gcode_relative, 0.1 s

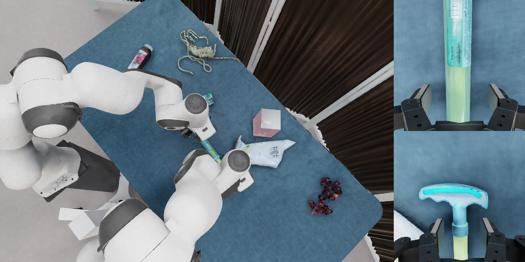R 482 -241 31, 0 1 -100, -99 12 0, 42. L 508 -20 31, 0 1 -100, -99 12 0, 63. Camera 312 -244 1172, 17 18 -97, 74 -68 0

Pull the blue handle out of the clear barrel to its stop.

T1 G91 G1 X0.1 Y0.0 Z-0.5 A0.0 B0.0 C0.0 S42.9
T2 G91 G1 X0.0 Y0.2 Z-0.6 A0.0 B0.0 C0.0 S63.5
